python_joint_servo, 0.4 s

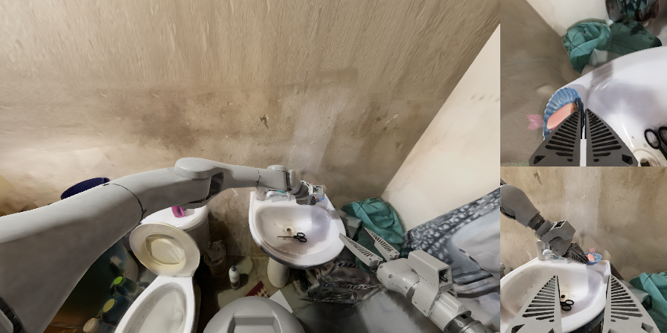R joints -115 0 36 -136 24 0 35, 341 -358 135, 95 19 -26, 19 -98 0, 93. L joints -25 -3 103 -63 -32 23 -17, 581 -321 50, 33 -62 -71, -83 17 -54, 6. Base. Camera 50 24 619, 84 0 -54, 0 -100 0
right.servo_j([-2.003, -0.002, 0.634, -2.367, 0.426, -0.004, 0.616])
right.gripper.move(0.093)
left.servo_j([-0.429, -0.058, 1.800, -1.093, -0.559, 0.396, -0.301])
left.gripper.move(0.006)
base.move(0.000, 0.000, 0.000)

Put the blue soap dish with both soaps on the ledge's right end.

right.gripper.move(0.094)
left.servo_j([-0.427, -0.060, 1.800, -1.096, -0.554, 0.392, -0.304])
left.gripper.move(0.000)
